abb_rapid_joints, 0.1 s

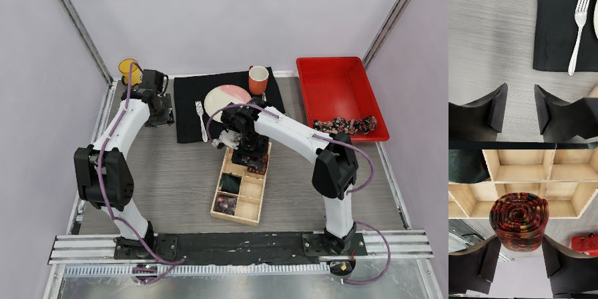R joints 45 116 104 -82 2 -29, 255 -76 119, -4 -5 -100, 97 -25 -2, 60. L joints -8 100 85 -46 -9 -16, 406 265 145, 50 9 -86, 16 -99 0, 40. Camera -138 39 911, 48 1 -87, -2 -100 -2
T_ROB_R: MoveAbsJ [45.4,115.9,103.7,-81.7,1.9,-29.4], vmax, fine, tool0;
T_ROB_R: g_MoveTo 60.1;
T_ROB_L: MoveAbsJ [-8.2,99.6,85.1,-46.2,-9.3,-15.7], vmax, fine, tool0;
T_ROB_L: g_MoveTo 39.5;

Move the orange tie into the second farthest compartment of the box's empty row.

T_ROB_R: MoveAbsJ [45.5,113.6,102.8,-80.2,1.1,-29.4], vmax, fine, tool0;
T_ROB_R: g_MoveTo 29.6;
T_ROB_L: g_MoveTo 39.9;
